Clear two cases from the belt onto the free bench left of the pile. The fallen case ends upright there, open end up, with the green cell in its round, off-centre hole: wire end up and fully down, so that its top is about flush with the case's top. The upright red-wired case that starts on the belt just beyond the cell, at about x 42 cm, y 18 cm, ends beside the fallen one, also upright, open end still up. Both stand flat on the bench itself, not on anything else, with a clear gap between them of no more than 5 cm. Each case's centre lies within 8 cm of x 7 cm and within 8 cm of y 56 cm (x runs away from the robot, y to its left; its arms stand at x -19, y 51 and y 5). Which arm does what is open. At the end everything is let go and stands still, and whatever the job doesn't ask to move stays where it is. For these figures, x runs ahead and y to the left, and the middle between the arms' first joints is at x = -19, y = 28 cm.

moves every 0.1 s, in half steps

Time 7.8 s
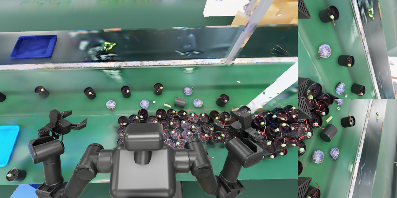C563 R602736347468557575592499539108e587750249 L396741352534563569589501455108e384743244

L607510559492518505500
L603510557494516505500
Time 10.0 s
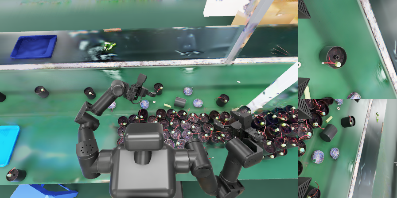C563 R602736347468557575592499539108e587750249 L495770410531581551585500448108e409731334

L569532539496492502500
L556530536498492502500
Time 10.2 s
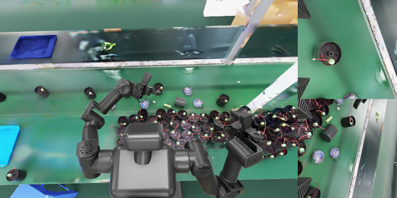C563 R602736347468557575592499539108e587750249 L504774415528581551587500451108e418731337

L560528532498492500500
L534518518
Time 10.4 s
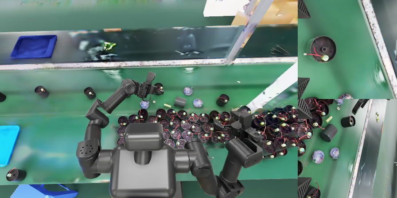C563 R602736347468557575592499539108e587750249 L509776417527582551588500453108e424731339

L511506505
L496500502
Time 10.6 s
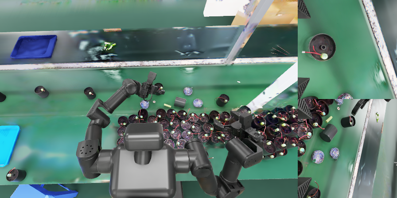C563 R602736347468557575592499539108e587750249 L510777418527582551588500453108e425730339

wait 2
L501514510
L506530517
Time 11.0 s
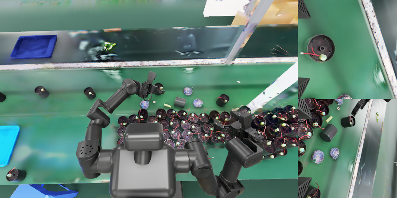C563 R602736347468557575592499539108e587750249 L510779419527582551589500453108e425730339

L513550523
L519560528
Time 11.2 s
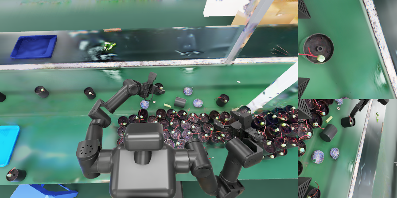C563 R602736347468557575592499539108e587750249 L511784422527581551588499453108e428730339

L517562530498500502492
L515560531498500502492
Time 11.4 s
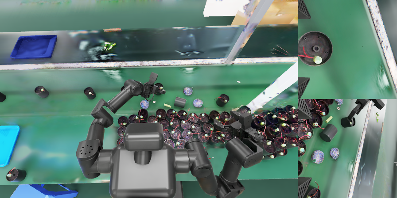C563 R602736347468557575592499539108e587750249 L513788425527582551588500453107e430730340

L513546527500500502489
L508538519500500502492
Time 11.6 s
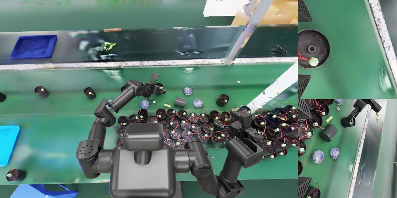C563 R602736347468557575592499539108e587750249 L514794428527582551588500453099e434729340

L507520509500500500460
L502506502500500500462
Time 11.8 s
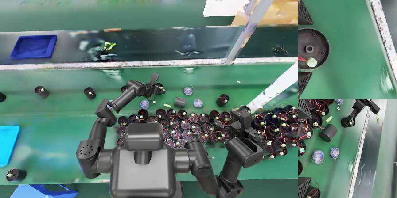C563 R602736347468557575592499539108e587750249 L515796429527582551588500453083e436729340

L502500500500500500469
L502500500500500500486
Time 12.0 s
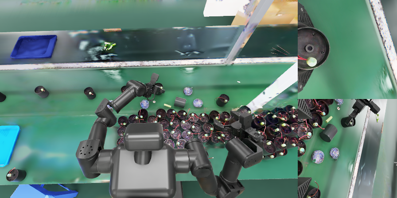C563 R602736347468557575592499539108e587750249 L515796429527582551588500453074e436729340

L502500500500500500486
L502500500500500500486
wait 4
L495480494500504500490
L491462489500508500490
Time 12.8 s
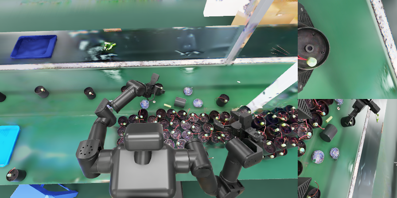C563 R602736347468557575592499539108e587750249 L514795427527582549587500451074e434728341

L476428481502514500490
L467408473502518500490
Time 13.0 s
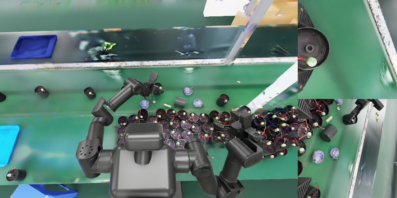C563 R602736347468557575592499539108e587750249 L512788424530583548585500447074e429727341

L451400459502518498490
L440400444502518498490
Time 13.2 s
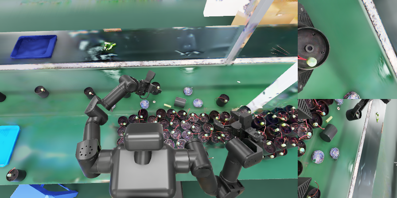C563 R602736347468557575592499539108e587750249 L507778419533583545581500441074e421725341

L422422432504516500490
L419438424504512500490
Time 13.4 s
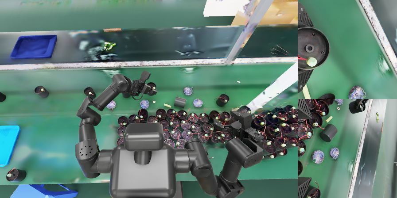C563 R602736347468557575592499539108e587750249 L498771412535582544578500437074e410724338

L414466411502508500490
L412482409
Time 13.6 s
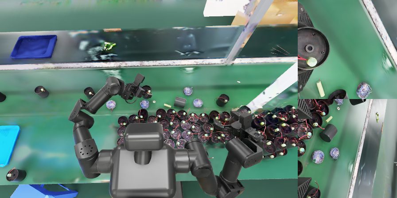C563 R602736347468557575592499539108e587750249 L490768403536582544577500436074e400726333

L407494408500504500490
L409498405
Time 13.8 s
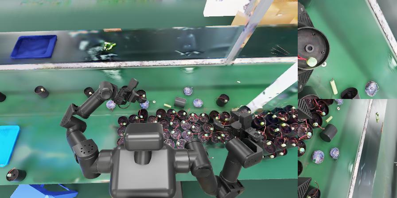C563 R602736347468557575592499539108e587750249 L480768394537582543576500435074e390726326

L407498406
L409498405
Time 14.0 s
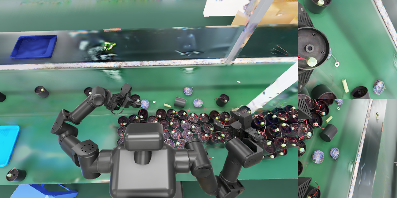C563 R602736347468557575592499539108e587750249 L471768384537582543576500435074e380725316

L409498405500502500490
L409498405
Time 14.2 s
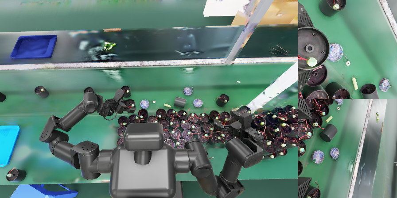C563 R602736347468557575592499539108e587750249 L462768375538582543575499434074e370720305

L405500408502502500490
L407500404
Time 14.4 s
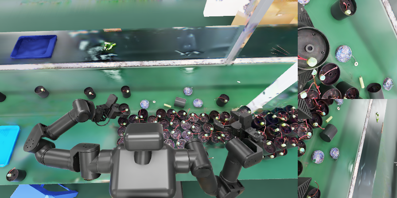C563 R602736347468557575592499539108e587750249 L452767367539581544575499434074e362706290

L408504397
L410508395496504504490
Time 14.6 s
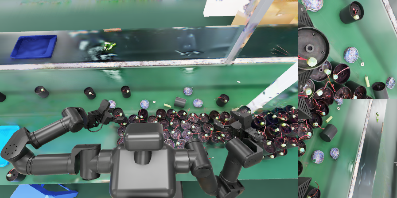C563 R602736347468557575592499539108e587750249 L443766358539580544574500433074e359682277

L408516391494504505490
L406514400
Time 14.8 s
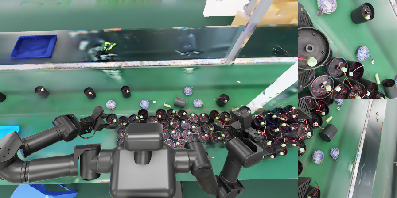C563 R602736347468557575592499539108e587750249 L436767350539581543573501432074e362667269

L414522409
L420532414
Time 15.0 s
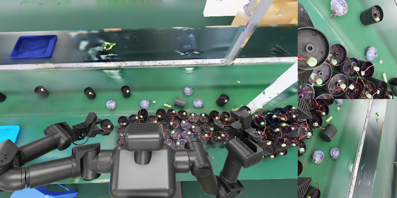C563 R602736347468557575592499539108e587750249 L425770339539582543572501431074e368658259

L436552429e514482478
L444570446e493512507
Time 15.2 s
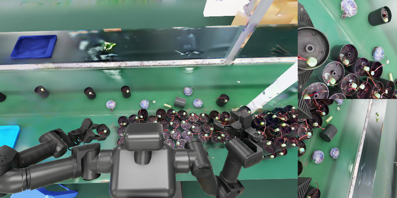C563 R602736347468557575592499539108e587750249 L421773334539581543573501432074e370656256

L466588462
L481594476
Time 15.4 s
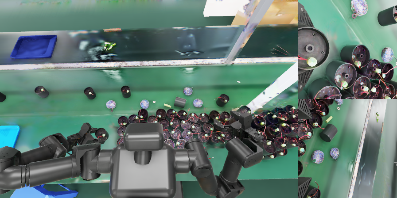C563 R602736347468557575592499539108e587750249 L416784330538582543573501432074e366662259

L493582487
L491570489
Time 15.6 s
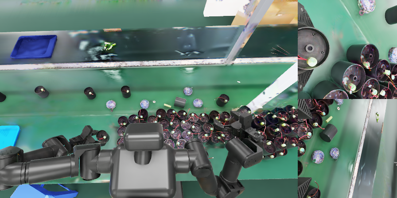C563 R602736347468557575592499539108e587750249 L416792329539582543574500432074e363669262

L493546495
L498530496
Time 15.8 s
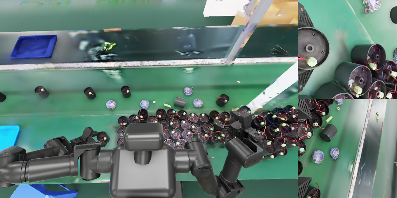C563 R602736347468557575592499539108e587750249 L415796328539582542574500432074e361672264

L500512500
L500504498
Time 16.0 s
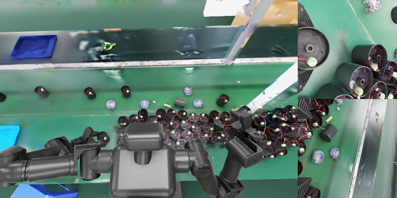C563 R602736347468557575592499539108e587750249 L415797329539582542574500433074e361673264

hold
hold
